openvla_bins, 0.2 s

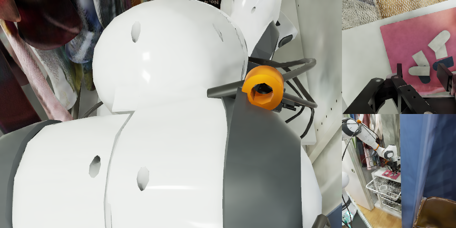R 133 -38 927, 5 44 90, -96 -22 16, 54. Camera 869, -2 -44 -90

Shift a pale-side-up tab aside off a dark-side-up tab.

128 128 128 128 128 128 154
